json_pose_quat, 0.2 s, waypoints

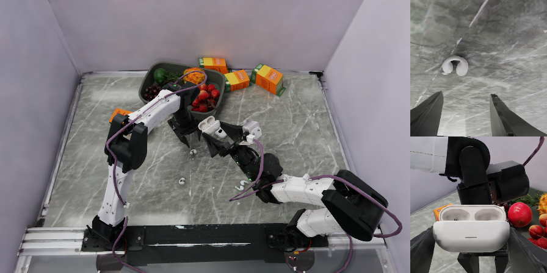R 269 -29 266, 72 60 35, 67 -73 -12, 68. L 353 46 61, -2 -12 -99, 52 -85 10, 44. Camera -191 15 961, 53 -2 -85, -2 -100 1
{"right": {"position": [0.269, -0.029, 0.266], "rotation": [0.329, -0.545, -0.159, -0.754], "gripper": 0.068}, "left": {"position": [0.353, 0.046, 0.061], "rotation": [0.057, 0.961, 0.268, -0.026], "gripper": 0.044}}

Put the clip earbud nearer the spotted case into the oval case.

{"right": {"gripper": 0.027}, "left": {"position": [0.346, 0.051, 0.054], "rotation": [0.007, 0.962, 0.270, -0.033]}}
